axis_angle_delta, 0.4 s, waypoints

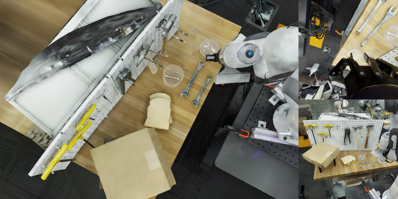R 393 -96 95, 21 -15 -97, 84 54 10, 47. Camera 461 383 1410, 7 -14 -99, -88 -48 0

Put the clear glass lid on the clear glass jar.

position: 2.0 -3.6 -0.1; rotation: -0.87 -0.19 0.44 14.0
